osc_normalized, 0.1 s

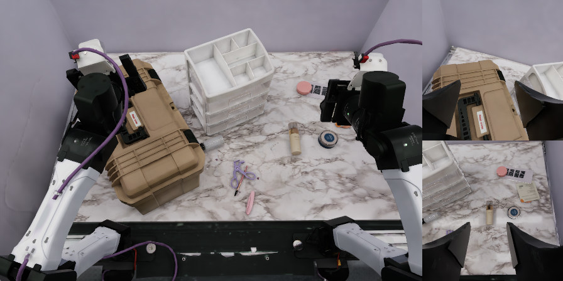R 276 -273 336, 88 -1 -48, -2 -100 -2, 57. L 343 264 384, 98 16 -8, 17 -97 18, 87. Camera -165 41 952, 49 -1 -87, -2 -100 0

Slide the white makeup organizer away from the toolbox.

[0.076, 0.039, -0.026, 0.002, -0.004, 0.040, -0.02, 0.000, 0.000, 0.000, 0.000, 0.000, 0.000, -1.00]
